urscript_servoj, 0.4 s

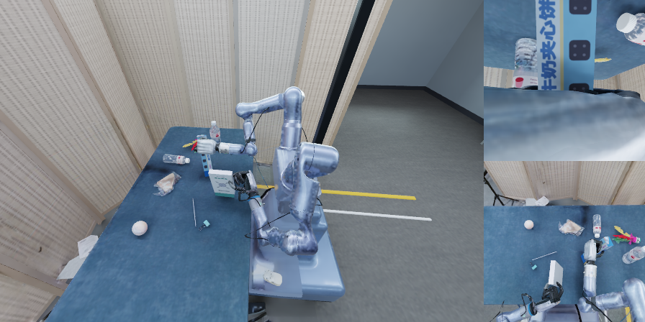R joints 65 -106 11 -91 -21 105 -112, 465 -204 178, 29 -71 -64, 92 38 -1, 50, tips -17 96 111, -35 138 128, -33 76 79, -49 76 68, -62 75 55. L joints -9 -114 -18 -65 -19 -75 -96, 274 39 181, 97 -16 -19, -12 -97 19, 21, tips 4 98 108, 24 119 137, 30 74 94, 41 75 75, 56 74 64. Camera 164 631 852, 7 -73 -68, -100 -9 0
servoj([1.1288, -1.8425, 0.1938, -1.5941, -0.3638, 1.8280, -1.9547]) # right
rq_move(130) # right
set_thumb([-0.017, 0.096, 0.111]) # right
set_index([-0.035, 0.138, 0.128]) # right
set_middle([-0.033, 0.076, 0.079]) # right
set_ring([-0.049, 0.076, 0.068]) # right
set_little([-0.062, 0.075, 0.055]) # right
servoj([-0.1608, -1.9873, -0.3165, -1.1408, -0.3377, -1.3020, -1.6725]) # left
rq_move(203) # left
set_thumb([0.004, 0.098, 0.108]) # left
set_index([0.024, 0.119, 0.137]) # left
set_middle([0.030, 0.074, 0.094]) # left
set_ring([0.041, 0.075, 0.075]) # left
set_little([0.056, 0.074, 0.064]) # left

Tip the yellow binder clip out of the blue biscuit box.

servoj([1.2176, -1.9874, 0.1049, -1.4135, -0.3664, 1.9390, -2.1144]) # right
rq_move(164) # right
set_thumb([-0.018, 0.096, 0.111]) # right
servoj([-0.1608, -1.9871, -0.3165, -1.1386, -0.3377, -1.3058, -1.6725]) # left
rq_move(220) # left
set_thumb([0.004, 0.098, 0.109]) # left
set_index([0.024, 0.120, 0.138]) # left
